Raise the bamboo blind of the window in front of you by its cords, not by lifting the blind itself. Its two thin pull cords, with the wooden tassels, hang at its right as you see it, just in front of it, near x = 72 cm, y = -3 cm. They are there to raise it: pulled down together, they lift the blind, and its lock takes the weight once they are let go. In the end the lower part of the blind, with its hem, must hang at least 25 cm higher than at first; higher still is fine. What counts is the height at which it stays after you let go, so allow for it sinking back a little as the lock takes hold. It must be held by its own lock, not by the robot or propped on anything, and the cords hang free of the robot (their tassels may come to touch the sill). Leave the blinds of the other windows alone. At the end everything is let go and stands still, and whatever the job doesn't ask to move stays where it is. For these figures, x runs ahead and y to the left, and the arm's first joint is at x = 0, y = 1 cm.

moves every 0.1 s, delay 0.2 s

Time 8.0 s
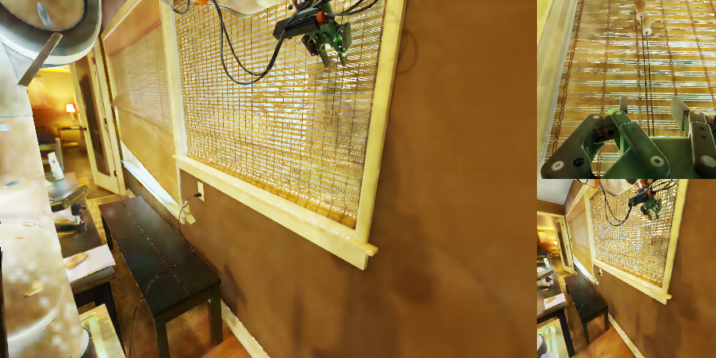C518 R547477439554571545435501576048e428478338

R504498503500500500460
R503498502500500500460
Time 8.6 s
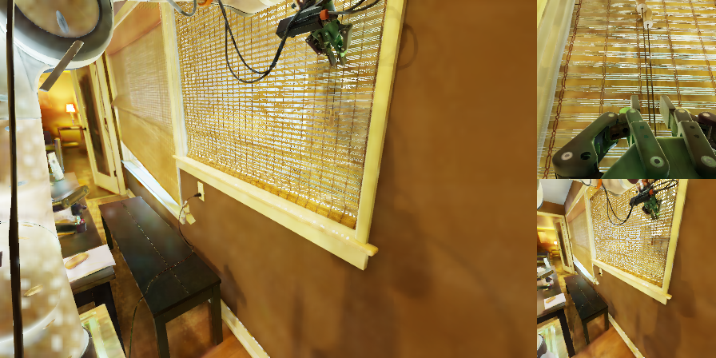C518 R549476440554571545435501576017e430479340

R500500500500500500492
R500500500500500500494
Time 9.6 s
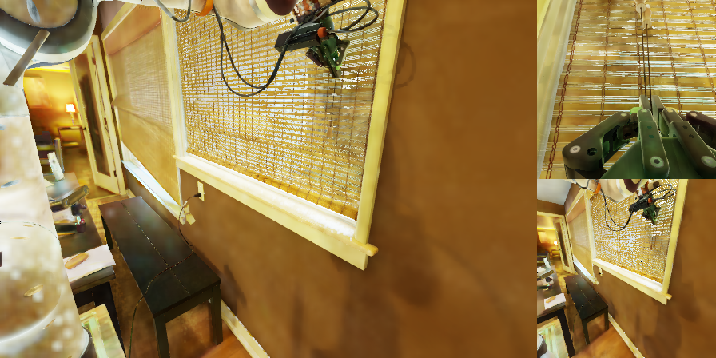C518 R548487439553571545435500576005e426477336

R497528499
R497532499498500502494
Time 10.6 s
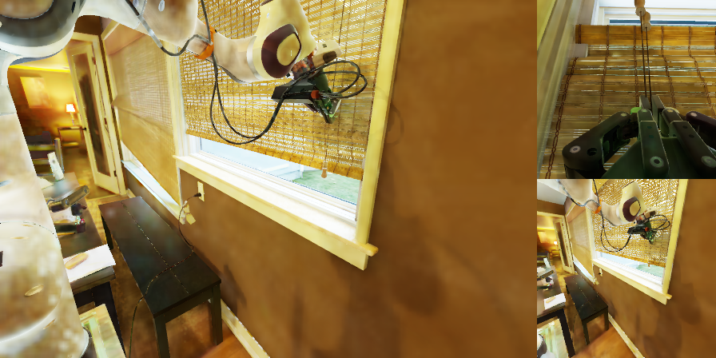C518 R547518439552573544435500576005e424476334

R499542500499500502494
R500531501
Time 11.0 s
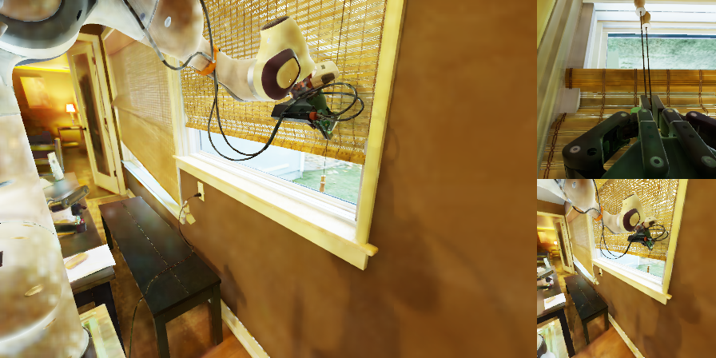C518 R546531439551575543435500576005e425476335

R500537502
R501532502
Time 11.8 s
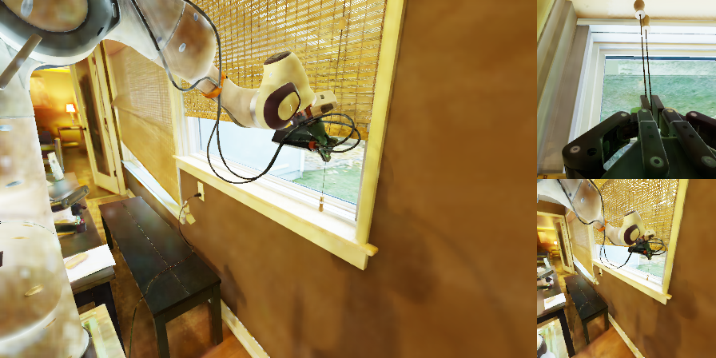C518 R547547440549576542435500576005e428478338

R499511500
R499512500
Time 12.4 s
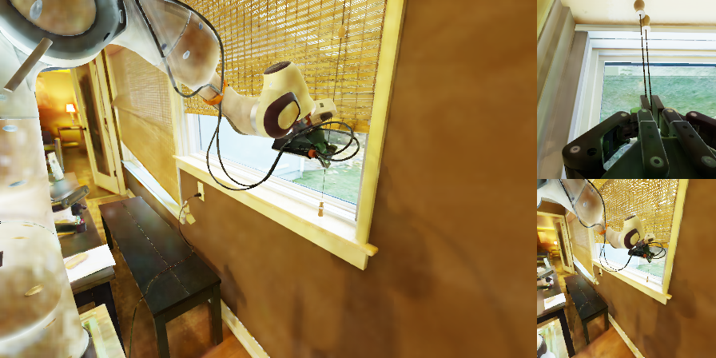C518 R547551440549576542435500576005e429478339

R500503500
R500503500
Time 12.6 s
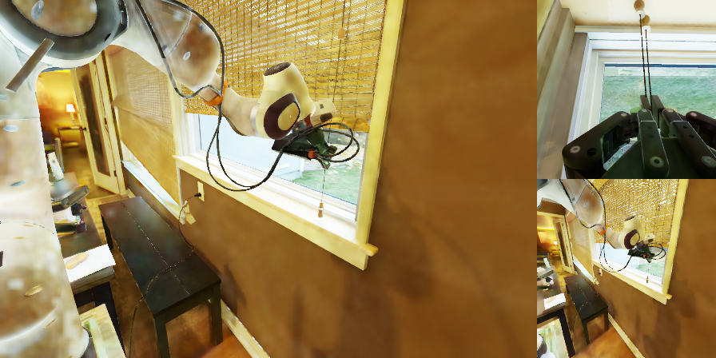C518 R547551440549576542435500576005e430478339

R500503500
R500502500
hold
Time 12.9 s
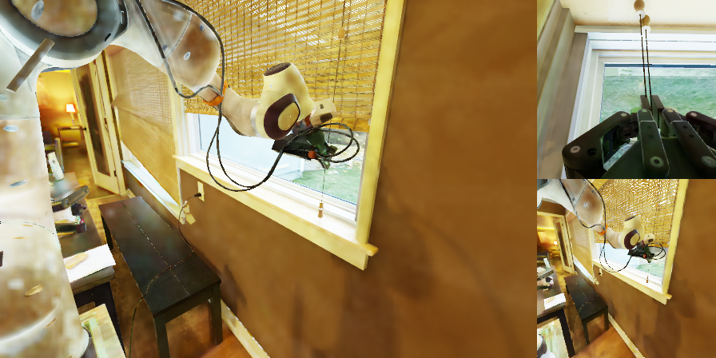C518 R547552440549576542435500576005e430478340

hold
hold
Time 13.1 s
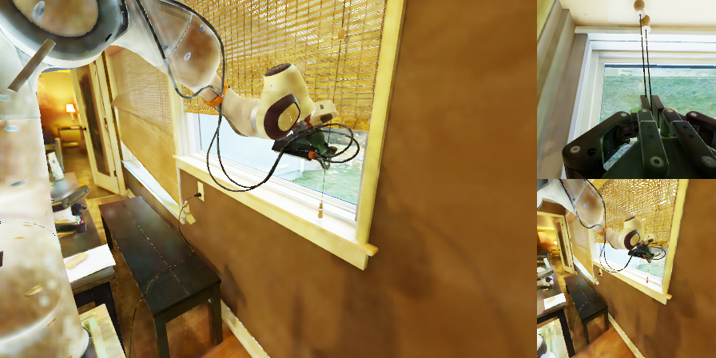C518 R547552440549576542435500576005e430478340

R500500500499500501540
R500500500499500501540
R498498498500500500540
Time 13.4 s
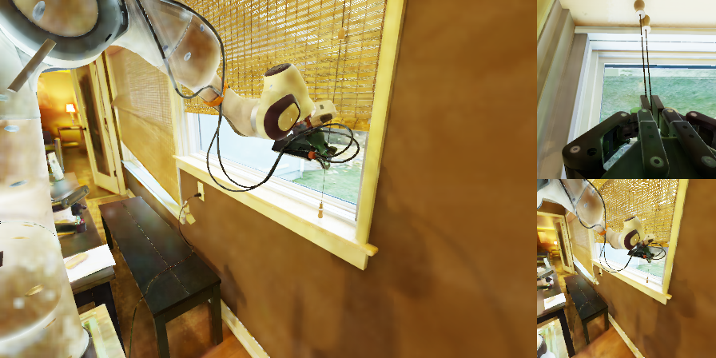C518 R547552440549576542435500576006e430479340

R497493497501500499540
R486487487500500500540
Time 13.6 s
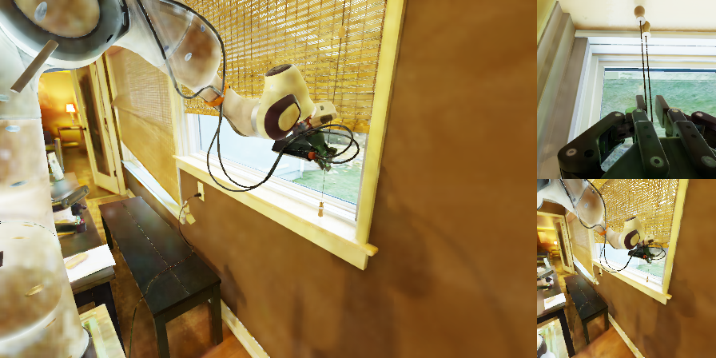C518 R547552440549577542435500576023e430478340

R478480480500500500540
R470471471500500500540
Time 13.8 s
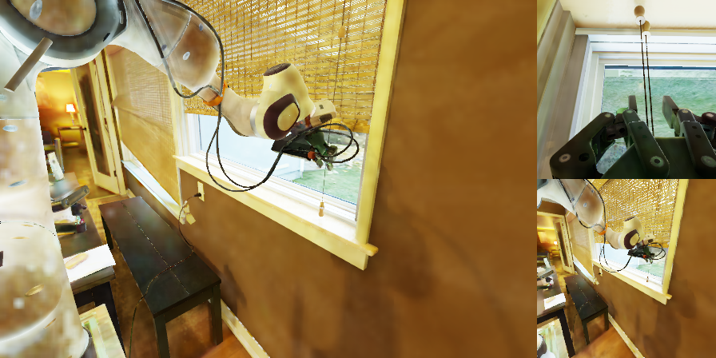C518 R545551438549576542435500576039e427477337

R467469468500500501536
R471473472499500501528
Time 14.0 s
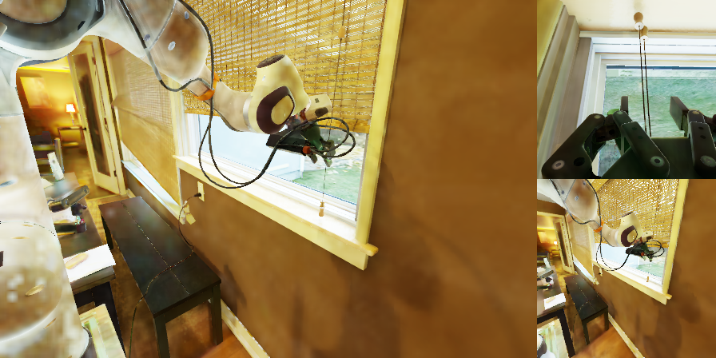C518 R539545433549576542435500576056e422476332

R475477477499500500520
R485487486500500500511
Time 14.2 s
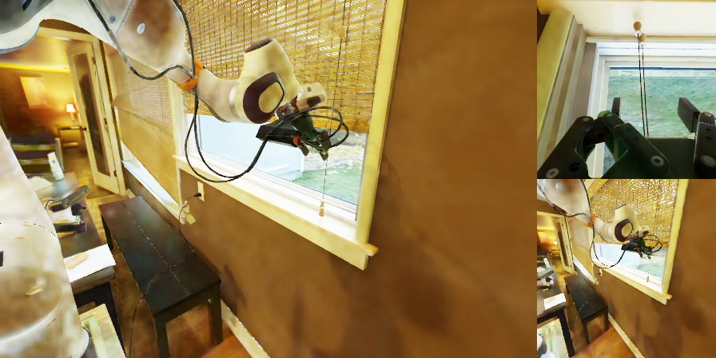C518 R533539427549577542435500576072e415474325

R490492491
R496496496
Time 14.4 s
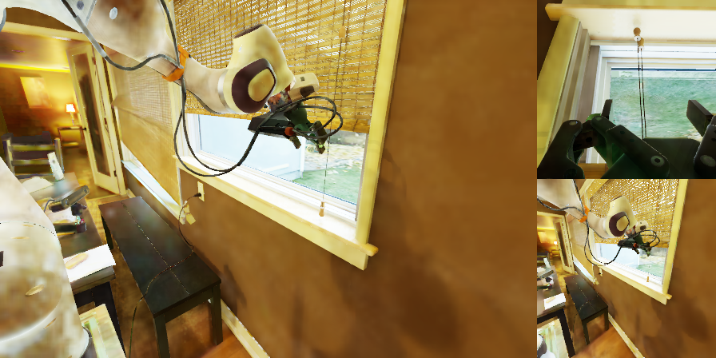C518 R530535423549576542435500576083e411474321

R498497498
R498498499
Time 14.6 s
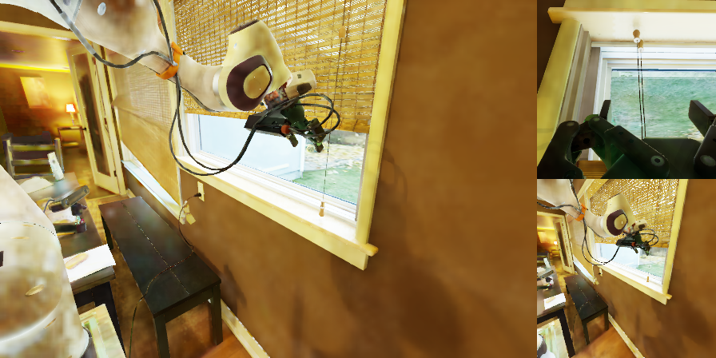C518 R529535423549576542435500576083e410474320

R498499499
hold
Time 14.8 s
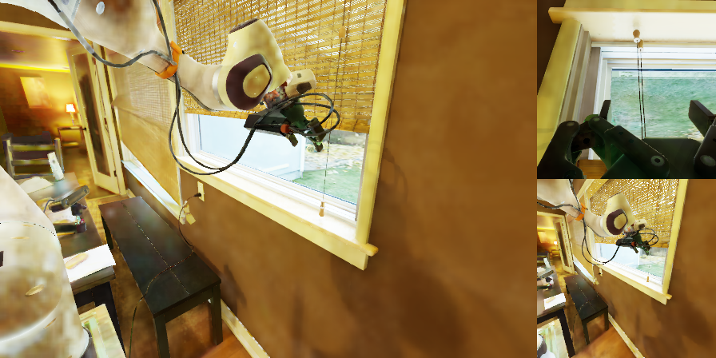C518 R529535423549577542435500576083e410474320

hold
hold
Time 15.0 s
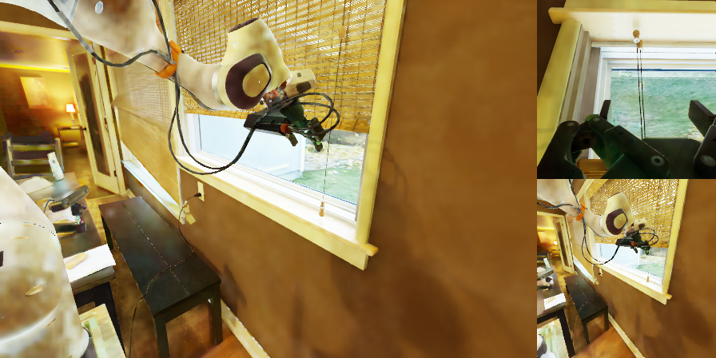C518 R528535422549577542435500576083e409474320

hold
hold
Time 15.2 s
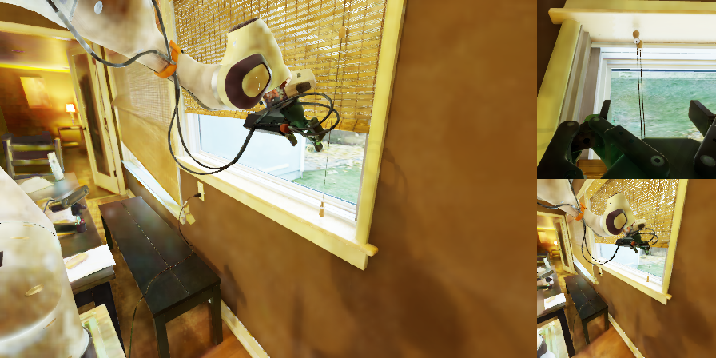C518 R528535422549577542435500576083e409474319

hold
hold
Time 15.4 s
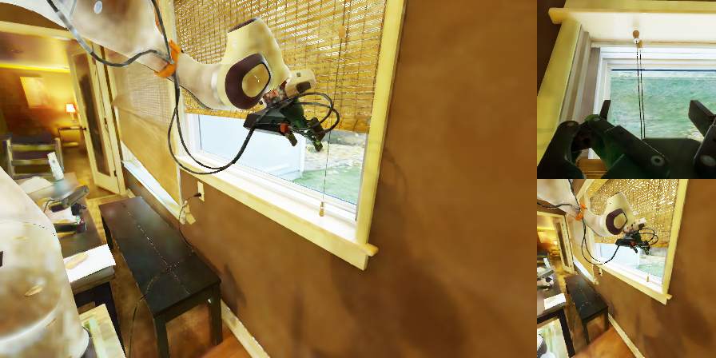C518 R528535422549577542435500576083e409474319

hold
hold
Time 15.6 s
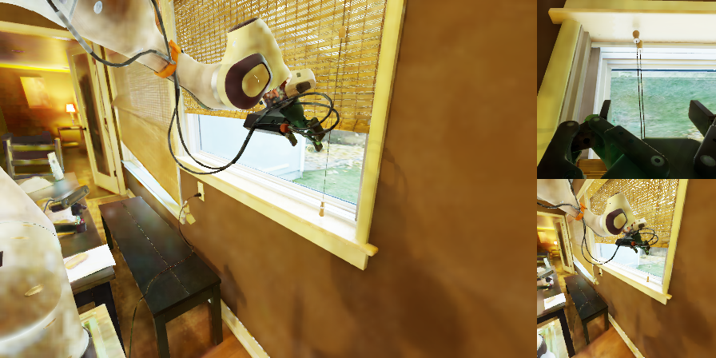C518 R528535422549577542435500576083e409474319

hold
hold
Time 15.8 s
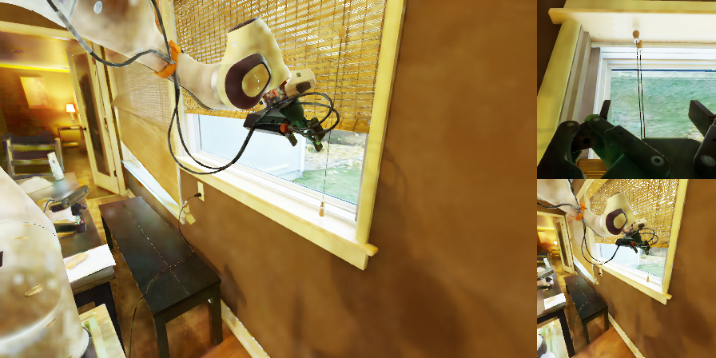C518 R528535422549577542435500576083e409474319

hold
hold
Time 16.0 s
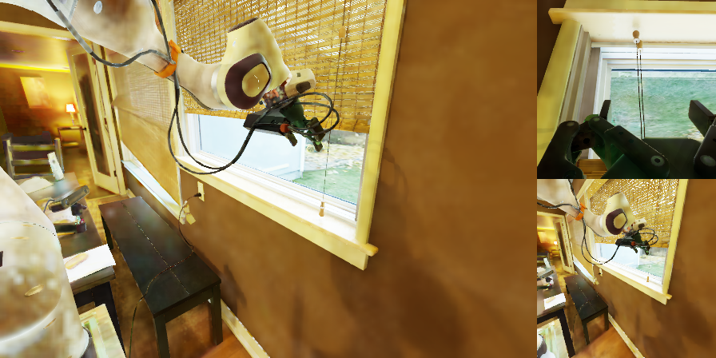C518 R528535422549577542435500576083e409474319

hold
hold
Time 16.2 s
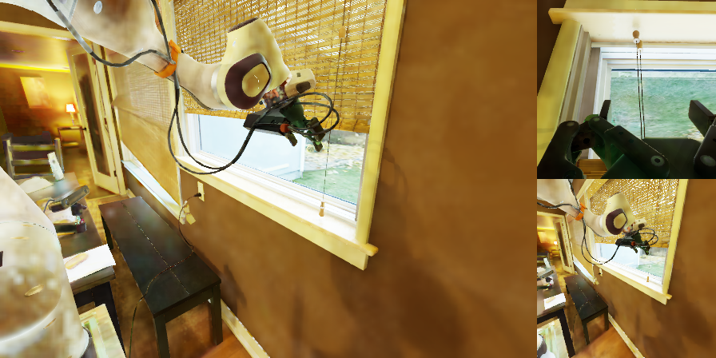C518 R528535422549577542435500576083e409474319

done
